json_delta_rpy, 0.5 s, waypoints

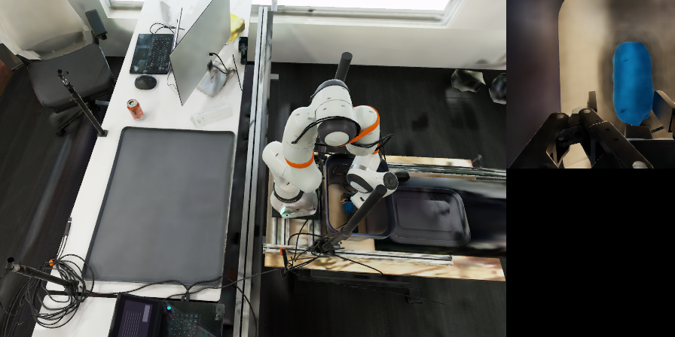R 303 3 55, -18 14 -97, 98 1 -18, 58. Camera -101 -597 1481, -4 46 -89, 100 7 0

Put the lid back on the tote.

{"arm": {"position": {"x": 14.8, "y": -19.8, "z": 155.5}, "rotation": {"roll": 9.2, "pitch": 10.6, "yaw": -24.9}, "grip": 0.67}}
